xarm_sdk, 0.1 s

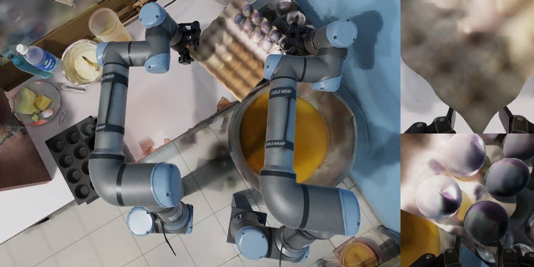R 756 -254 234, 20 23 -95, 98 -12 18, 42. L 693 133 231, 4 -26 -97, -98 -18 0, 60. Camera 315 -57 1256, 6 10 -99, 17 -98 -8
right.set_servo_cartesian([756.3, -254.3, 234.5, 169.3, -14.5, 85.9])
right.set_gripper_position(409)
left.set_servo_cartesian([693.0, 133.0, 231.3, 179.8, -15.1, -79.4])
left.set_gripper_position(581)

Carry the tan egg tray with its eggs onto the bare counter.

right.set_servo_cartesian([707.5, -170.0, 236.5, 169.1, -15.2, 81.1])
right.set_gripper_position(408)
left.set_servo_cartesian([681.6, 211.3, 231.4, 179.9, -15.6, -85.0])
left.set_gripper_position(580)
